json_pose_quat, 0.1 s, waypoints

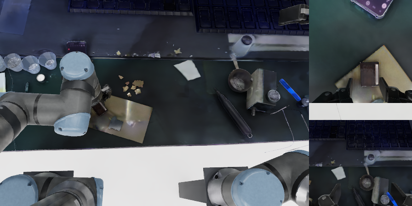R 377 -364 436, 49 -1 -87, 0 -100 1, 88. L 297 156 44, 0 0 -100, 59 -81 0, 52. Camera 19 16 872, 33 -8 -94, -3 -100 8
{"right": {"position": [0.377, -0.364, 0.436], "rotation": [0.004, 0.968, 0.002, 0.251], "gripper": 0.088}, "left": {"position": [0.297, 0.156, 0.044], "rotation": [0.000, -0.951, -0.310, 0.001], "gripper": 0.052}}

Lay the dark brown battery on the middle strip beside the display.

{"left": {"position": [0.298, 0.155, 0.041], "rotation": [0.000, -0.950, -0.313, 0.000]}}
